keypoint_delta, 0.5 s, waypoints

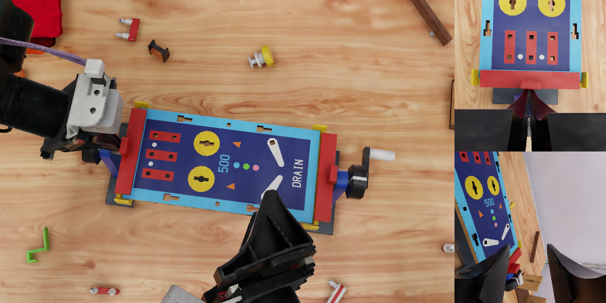R 34 545 65, -39 25 89, 21 -91 35, 45. L -150 624 165, 78 61 -14, -12 -8 -99, 0. Camera 755, 0 97 24, 100 0 0

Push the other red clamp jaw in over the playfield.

R566484548470523447450616431 L503498501505494500506493500
